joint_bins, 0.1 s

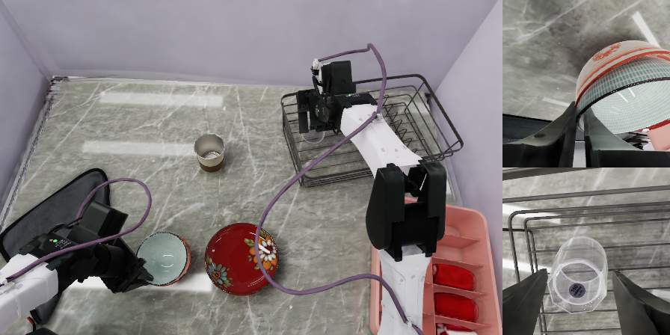R joints 10 135 113 -31 0 -1, 571 -201 75, 61 12 -78, 19 -98 0, 70. L joints -23 67 34 -43 6 -70, 170 177 58, 20 -20 -96, 69 -66 28, 10. Camera 4 -38 827, 49 0 -87, 3 -100 2

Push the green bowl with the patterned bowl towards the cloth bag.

128 126 128 124 128 128 207 128 128 128 128 128 128 0
